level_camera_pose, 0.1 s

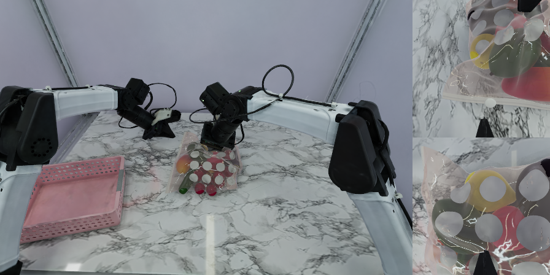R 20 465 494, -29 91 31, 94 32 -6, 0. L -117 472 563, 72 69 10, -6 21 -98, 0. Camera 574, 1 65 76, 100 -2 0
R505616374471591531594532494000 L471618391572569510494521402000

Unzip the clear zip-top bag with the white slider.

R508622370477594524596525492000 L472626391570571509494517402000
